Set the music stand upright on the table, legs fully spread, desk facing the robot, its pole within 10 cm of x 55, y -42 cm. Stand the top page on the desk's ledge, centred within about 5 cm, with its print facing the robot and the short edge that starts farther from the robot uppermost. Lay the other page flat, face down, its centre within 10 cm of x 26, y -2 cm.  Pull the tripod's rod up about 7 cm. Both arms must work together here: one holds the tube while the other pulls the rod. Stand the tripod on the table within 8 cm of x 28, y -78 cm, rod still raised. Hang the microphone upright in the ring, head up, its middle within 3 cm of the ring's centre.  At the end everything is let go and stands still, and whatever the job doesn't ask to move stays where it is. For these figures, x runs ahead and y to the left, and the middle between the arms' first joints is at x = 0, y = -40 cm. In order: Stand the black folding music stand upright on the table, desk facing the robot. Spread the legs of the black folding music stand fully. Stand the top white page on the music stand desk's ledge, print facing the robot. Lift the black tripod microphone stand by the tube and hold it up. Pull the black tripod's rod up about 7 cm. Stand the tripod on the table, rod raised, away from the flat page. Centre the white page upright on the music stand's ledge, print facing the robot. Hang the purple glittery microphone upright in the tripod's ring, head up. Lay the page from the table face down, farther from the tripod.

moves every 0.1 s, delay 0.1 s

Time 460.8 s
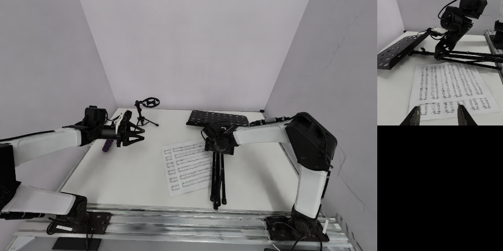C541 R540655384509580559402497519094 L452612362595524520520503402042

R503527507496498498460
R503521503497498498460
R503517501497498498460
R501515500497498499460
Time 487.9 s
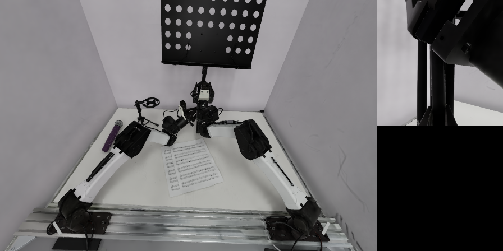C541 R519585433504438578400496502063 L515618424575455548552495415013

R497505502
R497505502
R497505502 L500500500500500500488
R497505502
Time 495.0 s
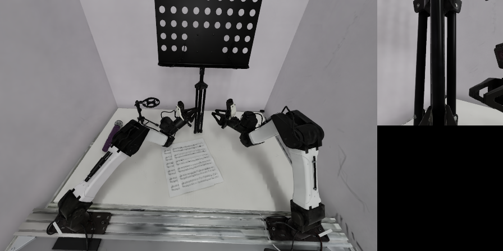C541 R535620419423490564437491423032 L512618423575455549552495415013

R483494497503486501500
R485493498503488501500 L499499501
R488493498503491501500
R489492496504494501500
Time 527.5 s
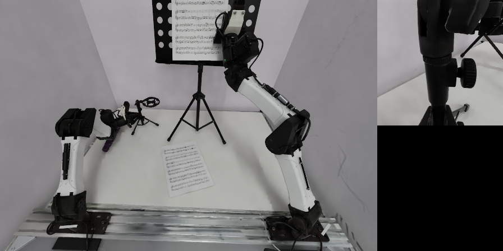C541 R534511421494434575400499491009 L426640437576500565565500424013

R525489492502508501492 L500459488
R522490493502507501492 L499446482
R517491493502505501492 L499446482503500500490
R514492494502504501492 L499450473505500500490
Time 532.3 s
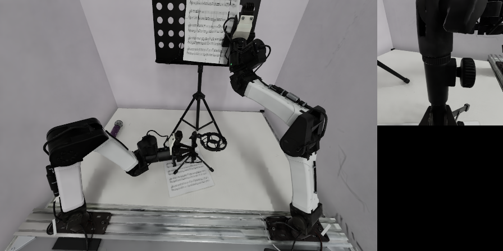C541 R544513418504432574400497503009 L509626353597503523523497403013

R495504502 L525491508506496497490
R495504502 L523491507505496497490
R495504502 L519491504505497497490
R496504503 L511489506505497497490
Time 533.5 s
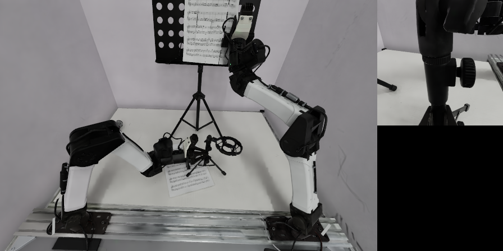C541 R543514417504433574400498503009 L522629353597504522522497403013

R499502502 L500486507506496496490
R499502502 L499485507506496496490
R499502502 L499484507506496496490
R499502502 L499484507506497496490
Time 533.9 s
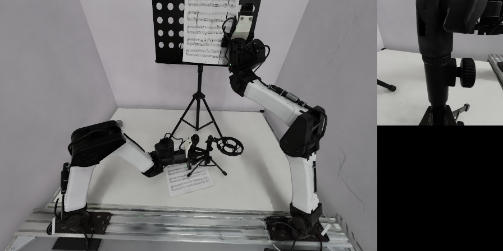C541 R543514418503433574400498503009 L522629353597504523524498403013

R499502501 L499484506505497496490
R499502501 L499485504504498496490
R499502502 L499486503503499496490
R499502501 L499488502503499496490
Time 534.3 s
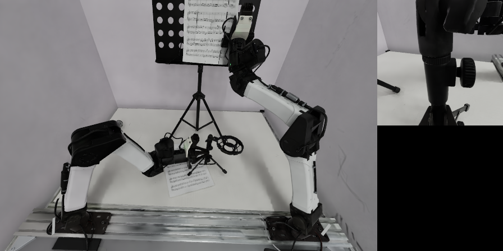C541 R543514418503433574400498503009 L522628354597502525525500403013

R499502501 L500490501502500497490
R499502501 L500492499
R499502501 L500495500
R499501501 L500497499
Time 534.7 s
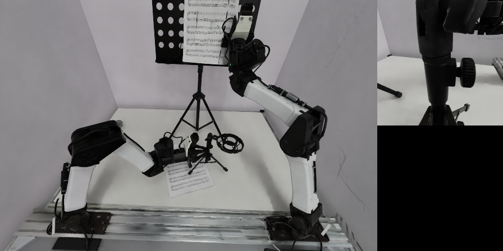C541 R543514418503433574400498502009 L522626354597500526526501403013

L499498499
L500498499
L499498500
L500498499
L499498500
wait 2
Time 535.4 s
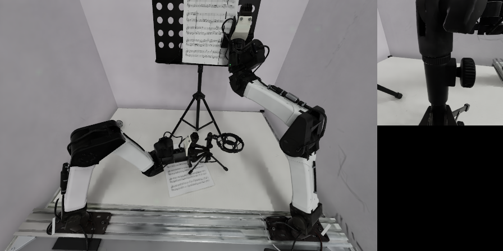C541 R542514418503433574400498502009 L522625354597499526526502403013

L500502500
L500503499
L500503500
R501499499500500501515 L500503500
R501499499500501501515 L500503500
R501499499500501500514 L500503500
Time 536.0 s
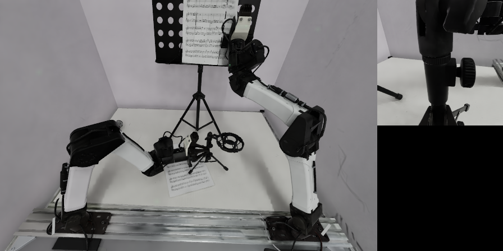C541 R542514418503433575400498502021 L522625354597499526526502403013

R501498499 L500503500
R502497498 L500503500
R502496497 L500503500
R502496497 L500503500
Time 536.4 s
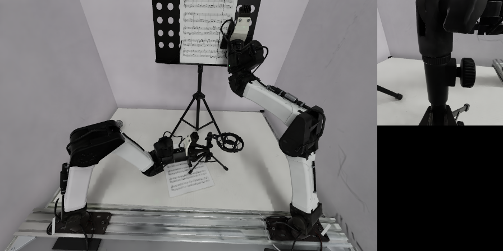C541 R542515419503434575400499503023 L522625354597499526526502403013

R502496497 L500503500
R502496497 L500503500
R501504489 L500502500
R500511480 L500502500
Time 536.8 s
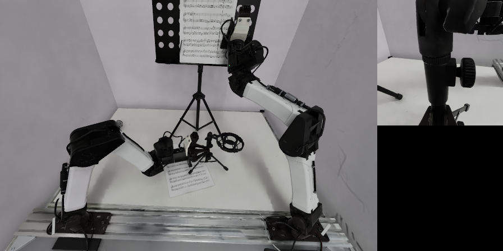C541 R542515419503434575400499503023 L522625354597499526526502403013

R500521470 L500502500
R504516457503499502500 L500502500
R510512451502498502500
R513510449500498501500
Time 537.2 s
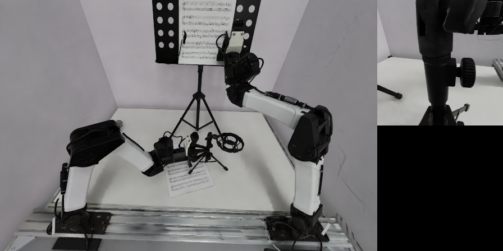C541 R538529411498439580400504501023 L522625354597499526526501403013

R514501459
R513499461496496499500
R511501464491494496500
R508515465484492492500
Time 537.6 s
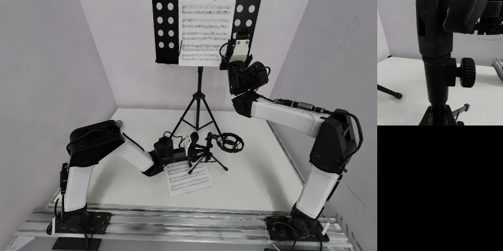C541 R541532401494445583400508498023 L522625354597499526526501403013

R504517464481490490500
R500523467479488490500
R496531471476487488500
R492539474474486486500
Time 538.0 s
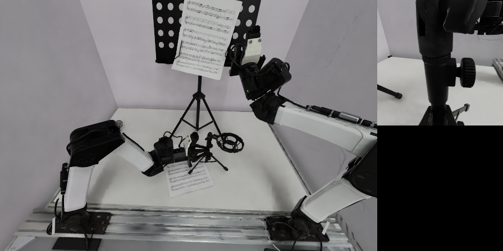C541 R544532390485458589402515490023 L522625354597499526526501403013

R491544475473486485500
R491546474473486485500
R492548473472487486500
R491547472472487486500
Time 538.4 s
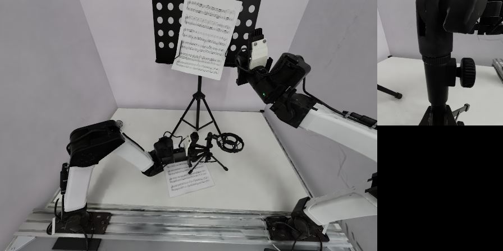C541 R542540383470482594406525475023 L522625354597499526526501403013

R493542470473487487500
R494534470474487488500
R495529469475488489500
R494528470475488490509
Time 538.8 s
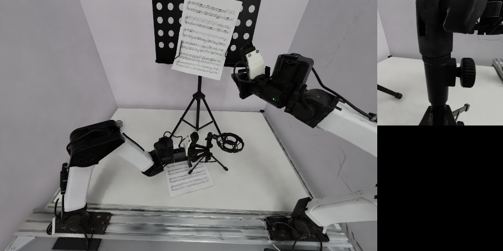C541 R540551376460511591414530458023 L522625354597499526526501403013

R492530471475489490509
R491534474474489489511
R489538477473489488505
R488540477472489487508
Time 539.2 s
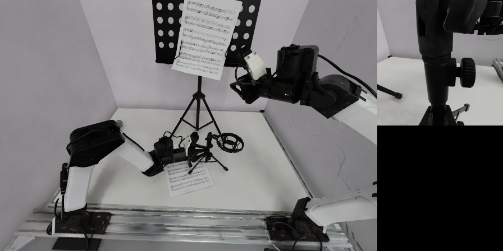C541 R538557369454535582423530444036 L522625354597499526526501403013

R489538475473489488505
R490536473473490488509
R492535471473490488506
R492533471473490488508
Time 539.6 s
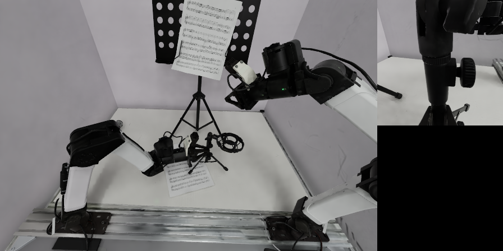C541 R534566363453559566433525430046 L522625354597499526526501403013

R492533471473490488505
R493533471474490489508
R493533470475491489505
R493535470477490491508
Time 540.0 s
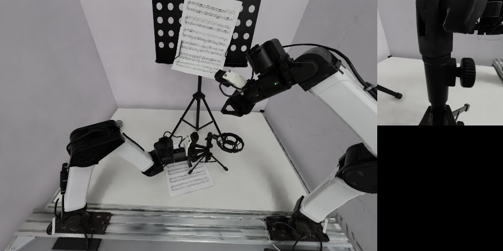C541 R531575358456578545443515419054 L522625354597499526526501403013

R491535471480490494505
R488539479482492494505
R484544487483494492500
R483543493485495492500
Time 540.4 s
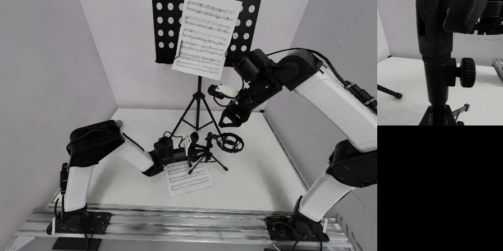C541 R528585352460588527450504413061 L522625354597499526526501403013

R481548499489497493500
R483548501493498496500
R486535502496499499500
R484524505499500503500
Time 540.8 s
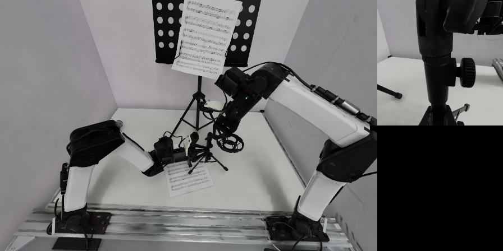C541 R525600351468593517453500412061 L522625354597499526526501403013

R483514508502501505500
R484518507501501505500
R486518505500500504500
R489511504501501504500
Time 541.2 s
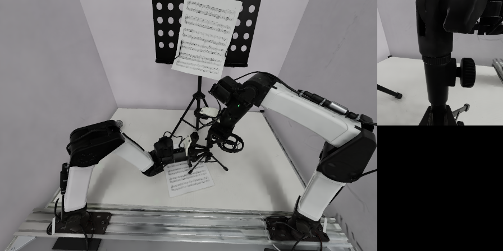C541 R522605353467593518453500412061 L522625354597499526526501403013

R491504503501501504500
R493502501500501504460
R495501500500501503460
R496502500499501503460
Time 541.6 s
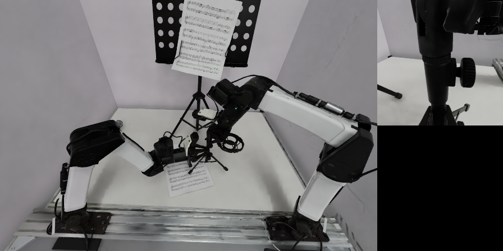C541 R521606354466592519453501412035 L522625354597499525525502403013

R496502499499501503465
R496502499499501503465
R496501499499501502465
R496493499
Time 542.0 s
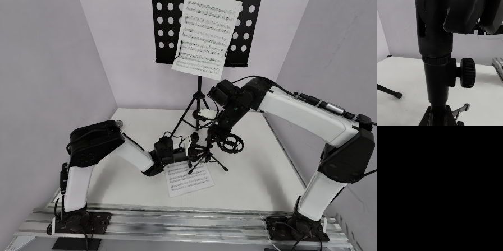C541 R521606354466592519453501412035 L522626354597500525525502403013

R496485499
R496477499
R497469499
R497463498500501503490
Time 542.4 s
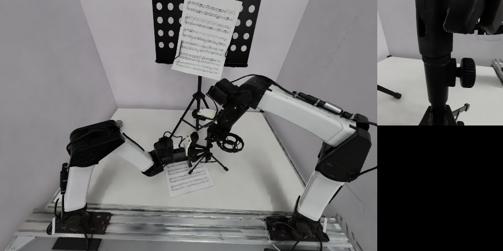C541 R520604354468593518453501412035 L522624354597497525525500403013

R498457497501501505490 L500504500
R499454497503501508490 L500508500501500504490
R499453497505501511490 L500514499500500506490
R498454497506501512490 L499516499499500506490
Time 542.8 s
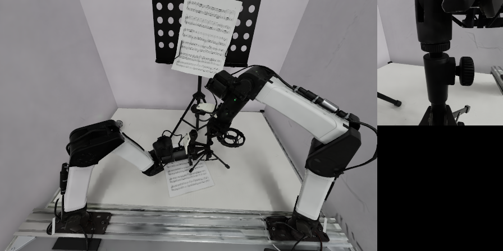C541 R520598354468593518453501412035 L522621354597493525525501403013

R497454498507501514490 L500517499499500506490
R497457498507501513490 L499517500498500506490
R497463498506501512490 L499515500498500505490
R496464499506501512490 L499515500498500505490
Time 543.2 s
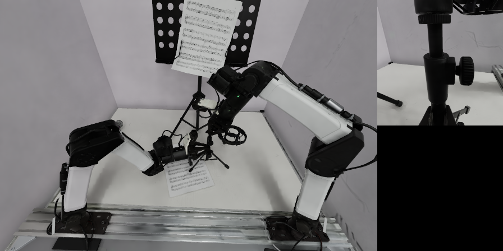C541 R521596354467592519453502412035 L522621354597494525525502403013

R496464499506501512490 L499514499498500505490
R496464499506501512490 L500513499498500504490
R496464499506501512490 L499513499498500504490
R496466499506501512490 L499512500498500504490
R495471500505500511490 L499510500498500503490
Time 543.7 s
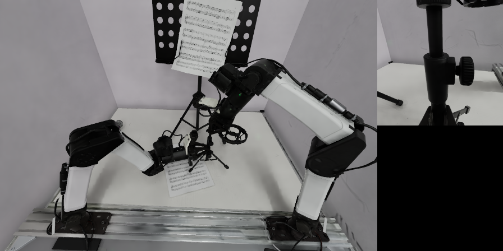C541 R521592353465591521453502412035 L522623354597496525525504403013

R494478501504500509490 L499507500497500502490
R493486502503499507490 L500505499496500500490
R492495503502498504490 L500503500496500500490
R492499503501498503490 L500502500497500500490
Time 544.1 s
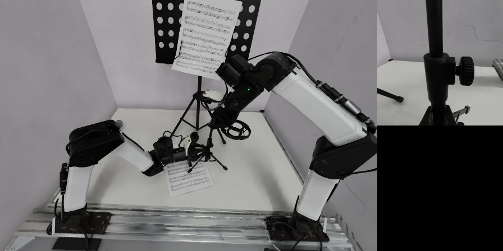C541 R522587353460589524451502413035 L522624354597498525525504403013

R492500503501498502490
R493500503501498502490
R493500503501498502490
R493500502501498502490
R493501502
R494501501
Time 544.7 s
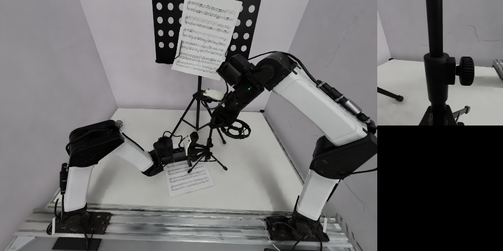C541 R521586353459588524450501413035 L522624354597498526526503403013

R494501501
R494501501
R494501501
R494501501
R494501501
R495501501
R495501501
R495501501
R495501501
R496501500
R496501500
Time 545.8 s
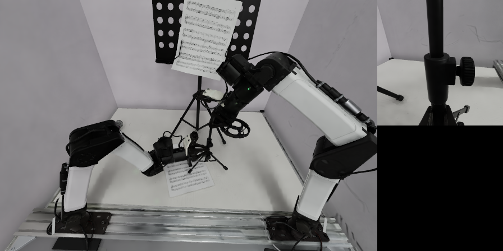C541 R521587354459588525451502413035 L522624354597498526526502403013

R497501500
R497500500
R497500500
R497500500
R498500500
R498500500
R498500500
R498500500
R498500500
R498500500
R498500500
R498500500 L501499499500500499540
R498500500 L501499499500500499540
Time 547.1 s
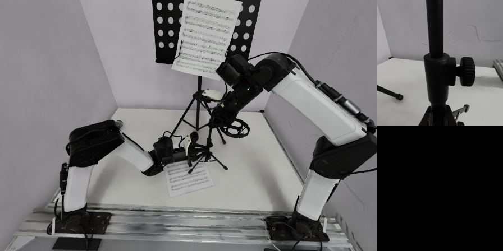C541 R520586354458587524452501412035 L522625354597499526526501403018

L500498500501500499538
R509502507501505497490 L500492501503500497507
R513502510501507496490 L500491501504500497500
R513502510501507496490 L500491500504500497500
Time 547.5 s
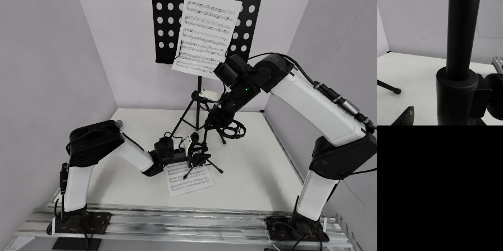C541 R517586351453586520458498409035 L522627354597502526526499403056

R513502509501507496490 L500491500504500497500
R512502508501506496490 L500491500504500497500
R511502507502505496490 L488490497504500497500
R510502506502504496490 L476488494503500497500
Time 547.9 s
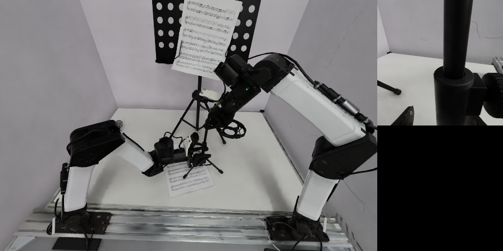C541 R517586352454586522455498411035 L521628354597502526526500403056

R509502504502503495490 L462485491503500498500
R509503502501501496490 L455475493503500497500
R510504499500501495490 L453460495504500493500
R509505498499500495490 L466458497505500492500
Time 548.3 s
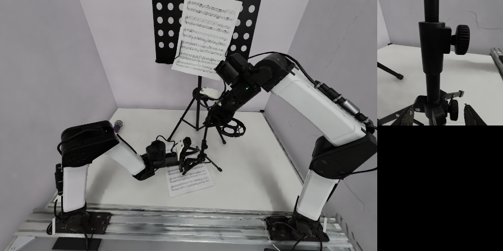C541 R517585354454585525452500412035 L510630351596507526526499404056

R512506495498502496490 L470454502505500491500
R515507493497503496490 L471450506505500491500
R519507494497506497490 L466447509505499492500
R518506493497506497490 L471452508504499493500
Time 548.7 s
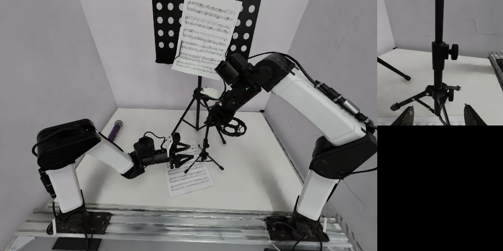C541 R519586355457586526450502413035 L500622353596503528528500404056

R523504494498509499490 L473454507504500493500
R527503495498512500490 L472459506502500495500
R532506495497515499490 L467460509501499496500
R527503497498513500490 L472462507501499496500
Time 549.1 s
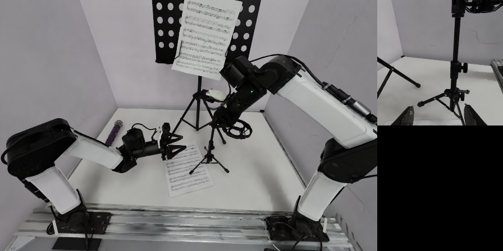C541 R526587354461587529442501418035 L492612356596499530530502405056

R525503498499514500490 L474459507502500495500
R525506498498515500490 L476461508500501495500
R529509498498517499490 L473457512500500495500
R525507498498514500490 L478456510501500494500
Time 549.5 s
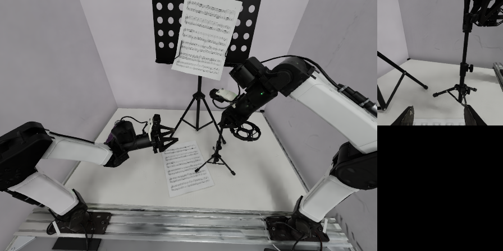C541 R534588354466587535431501428035 L484605361595498532532501405056

R526506499499515500490 L482447511503500493500
R526506499499515500490 L485445512503500493500
R529508500498517499490 L483441517503499493500
R525508499498514499490 L485448513503499494500
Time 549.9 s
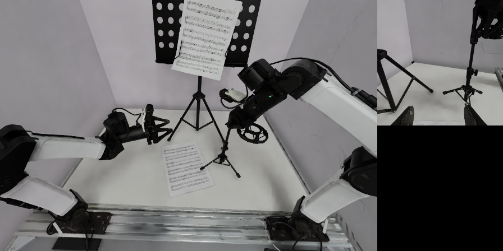C541 R541588355470587540422501438035 L480594366594495533533501406056

R526508499498515499490 L485447513503500494500
R528510498498516498490 L486447513503500494500
R531511499498517498490 L485441518503499493500
R526510499498514498490 L487448514504499493500
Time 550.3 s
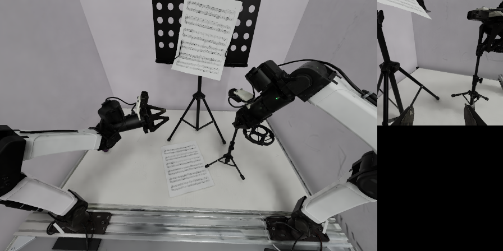C541 R547588355475587543415501448035 L477585371594492534534501406056

R527510501498515498490 L487450513503499494500
R528511502498515498490 L487453515502499495500
R532513504497517498490 L485448520502499494500
R527512503497514498490 L487453516502499494500
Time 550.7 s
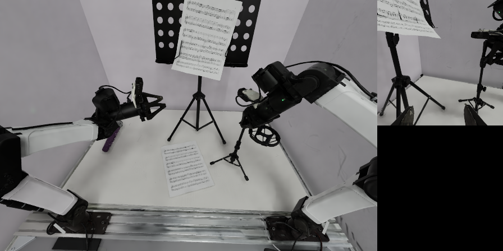C541 R555589356480587546408500460035 L474574376593488535535502406056

R526510504498515498490 L487454514501499495500
R526511505498515498490 L487454514501499495500
R530513507497517498490 L485446518502498494500
R526512506498514498490 L486453514502498495500
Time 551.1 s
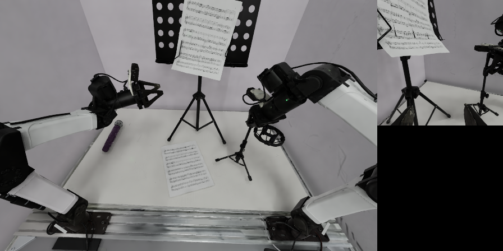C541 R563590360488587548403500475035 L471562383592484536537502407056

R531511510498517498490 L487458512501498495500
R535512512498520498490 L487460510501499496500
R531511510498517498490 L489465507501499496500
R534513512498519498490 L487462509502498495500
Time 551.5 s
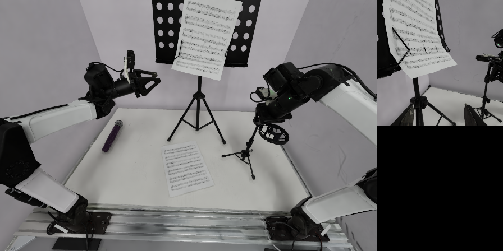C541 R571590364495587550400500491035 L469555388591482537538502407056

R535515513497520498490 L487461509501498495500
R529514511497517498490 L489464507502499496500
R531515512497518498490 L489469504502498496500
R528517512496517497490 L491476499501499497500
